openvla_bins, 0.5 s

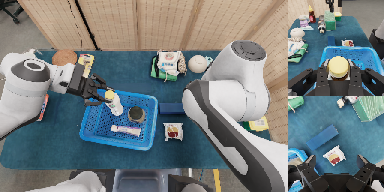R 217 27 629, -1 38 92, 83 52 -21, 84. L -141 -3 627, 82 29 50, -10 92 -37, 36. Camera 839, 0 -37 -93

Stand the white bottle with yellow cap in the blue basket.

128 128 128 128 128 128 255 128 135 145 128 128 128 23
